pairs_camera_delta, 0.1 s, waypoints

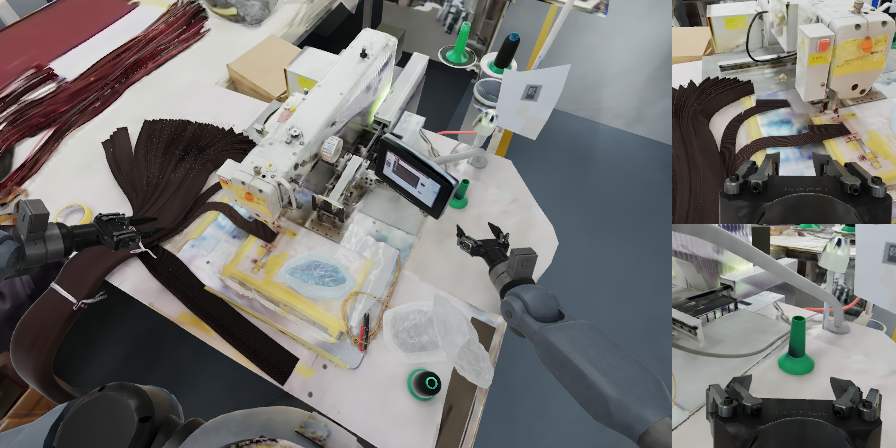R 370 3 904, -5 -56 82, 100 -7 2, 84. L -424 1 790, 57 -17 81, 70 62 -36, 35. Camera 862, 0 -50 -87

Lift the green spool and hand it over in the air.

R: position x=+2 y=-10 z=+14 rotation rx=+0.9 ry=+0.9 rz=+1.7 grip=+1 | L: position x=+0 y=+0 z=+0 grip=+1
